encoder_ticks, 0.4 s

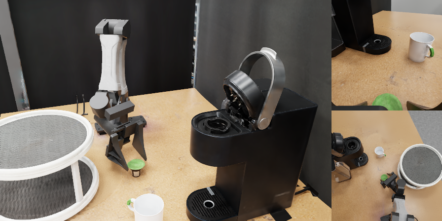R joints -27 82 12 42 -47 -21, 301 -24 46, 86 39 -32, 40 -91 -1, 70. Camera 1026 -206 603, -83 32 -45, 35 93 1
1746,2978,2180,2524,1513,1810,70

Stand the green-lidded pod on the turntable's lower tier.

1783,2921,2316,2174,1565,1686,70
